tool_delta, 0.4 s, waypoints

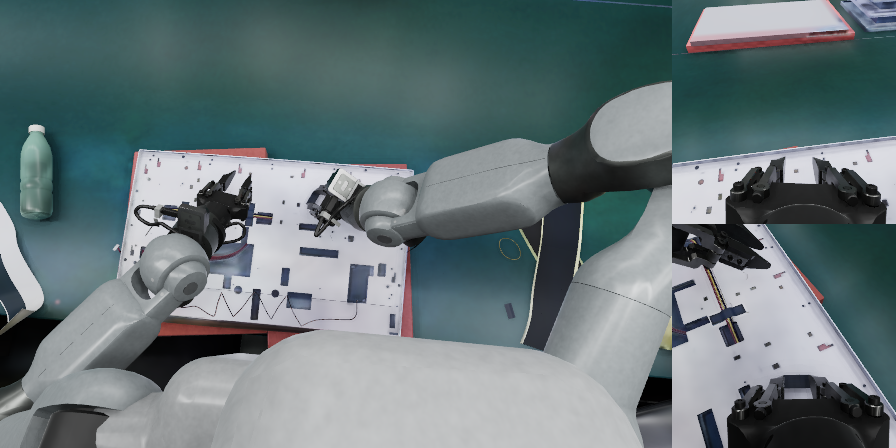R -46 978 278, -43 85 29, 49 -5 87, 30. L -182 922 307, 18 65 74, 97 0 -23, 32. Camera 1073, 0 97 22, 100 0 0

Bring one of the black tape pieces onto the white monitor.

R499500501500500500515 L501502503500500500499
